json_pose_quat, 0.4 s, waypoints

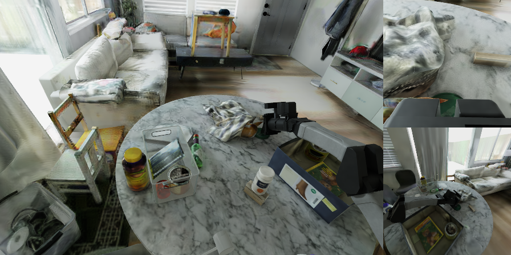R 619 -301 18, 73 -35 -58, -43 -90 0, 0. Camera 295 453 604, 59 -51 -63, -61 -79 6
{"arm": {"position": [0.619, -0.301, 0.018], "rotation": [0.102, 0.867, -0.195, 0.446], "gripper": 0.000}}

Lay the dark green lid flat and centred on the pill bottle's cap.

{"arm": {"position": [0.619, -0.300, 0.004], "rotation": [0.100, 0.872, -0.196, 0.438]}}
